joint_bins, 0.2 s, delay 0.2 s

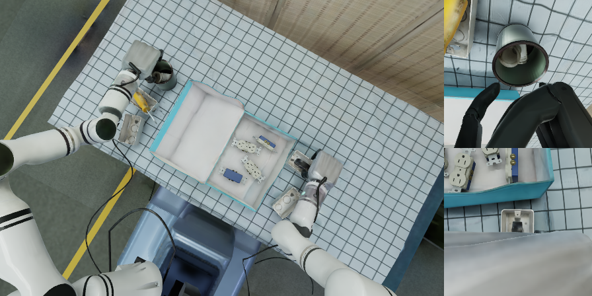R joints 89 -82 -8 -96 20 66 -35, 471 -196 97, 6 36 -93, 99 -16 0, 40, tips -20 91 120, -37 124 141, -31 78 85, -43 79 67, -60 77 59. L joints -46 -64 -16 -83 16 38 52, 523 384 136, 14 -27 -95, 98 16 10, 50, tips 11 89 124, 30 130 147, 30 81 88, 41 81 70, 55 84 57. Camera 346 61 905, 6 3 -100, 45 -90 0

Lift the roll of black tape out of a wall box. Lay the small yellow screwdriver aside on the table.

128 128 128 128 128 128 128 96 128 128 128 128 128 128 128 128 128 128 128 128 128 128 128 153 106 135 138 185 158 106 122 128 128 128 128 127 128 128 128 128 128 128 128 128 128 128
